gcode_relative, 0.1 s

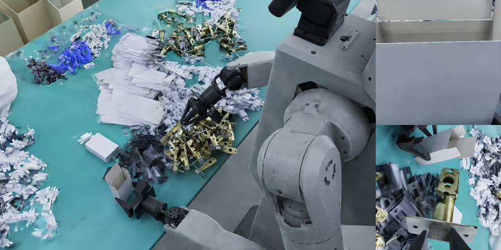R 413 16 218, 30 80 -52, 51 33 80, 18. L 476 272 42, 99 9 -10, 9 -100 0, 70. Camera -55 604 1113, 39 -50 -77, -79 -61 0

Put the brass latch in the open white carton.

T1 G91 G1 X3.2 Y10.4 Z4.1 A-2.9 B-1.5 C2.6 S0.0
T2 G91 G1 X0.0 Y0.0 Z0.0 A0.0 B0.0 C0.0 S66.3
